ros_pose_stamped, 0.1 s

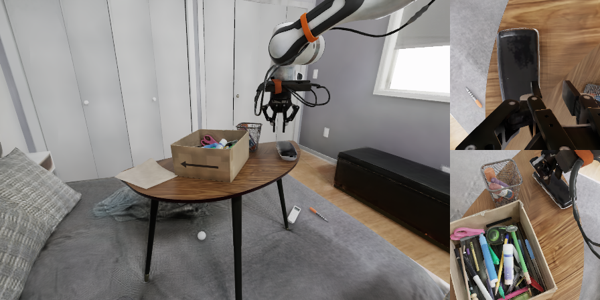R 636 11 110, 1 -1 -100, 64 77 0, 32. Camera 32 611 298, 82 -49 -30, -52 -85 -3
pose: {position: {x: 0.6363, y: 0.0106, z: 0.1096}, orientation: {x: 0.338, y: 0.941, z: 0.000, w: 0.008}}
gripper: {position: 0.0317}

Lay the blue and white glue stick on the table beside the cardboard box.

pose: {position: {x: 0.6402, y: 0.0587, z: 0.1358}, orientation: {x: 0.381, y: 0.924, z: -0.003, w: -0.001}}
gripper: {position: 0.0360}
